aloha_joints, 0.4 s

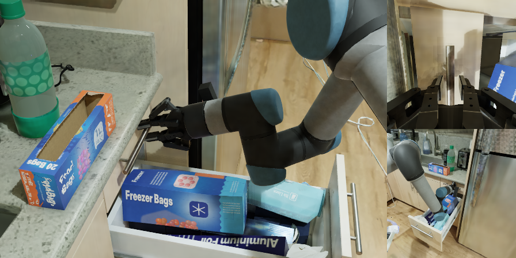R joints -218 -27 97 -218 -45 66, 753 -197 -87, 91 19 -37, -37 -8 -93, 25. Camera 327 478 511, 34 -73 -60, -91 -42 0
[-3.806, -0.467, 1.691, -3.802, -0.783, 1.149, 0.30]

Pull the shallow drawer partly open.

[-3.806, -0.464, 1.685, -3.800, -0.782, 1.149, 0.20]
